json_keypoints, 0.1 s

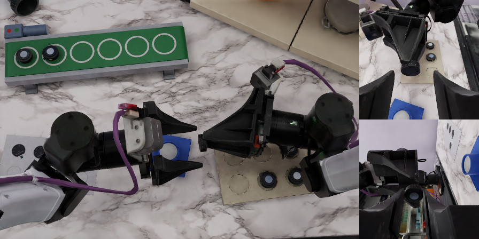R 268 -37 130, 16 99 -1, -3 -1 -100, 30. L 247 -6 138, 17 -99 -2, -99 -17 0, 55. Camera 23 18 853, 35 0 -94, 3 -100 1
{"right": {"points": [248.8, -155.3, 131.0, 268.5, -36.6, 154.3, 267.0, -37.0, 104.8]}, "left": {"points": [226.6, 112.1, 140.7, 210.1, -12.5, 137.6, 283.9, 0.2, 138.0]}}

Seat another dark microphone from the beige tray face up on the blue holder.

{"right": {"points": [248.9, -155.2, 131.0, 268.7, -36.7, 148.3, 267.6, -36.9, 110.7]}, "left": {"points": [233.7, 106.4, 139.7, 218.9, -18.5, 139.1, 293.1, -4.5, 138.8]}}
